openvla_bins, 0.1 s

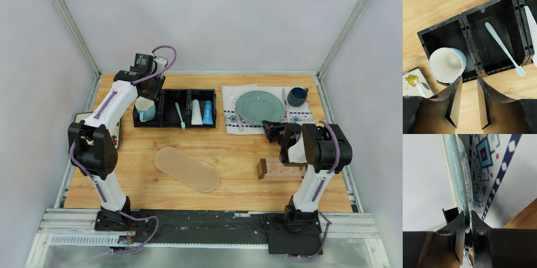R 284 -46 1074, -9 -57 81, 5 81 58, 7. L -187 -155 973, 13 -13 98, 94 34 -8, 25. Camera 947, -1 -51 -86

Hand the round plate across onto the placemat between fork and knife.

128 128 129 127 128 128 0 127 127 130 125 128 122 72
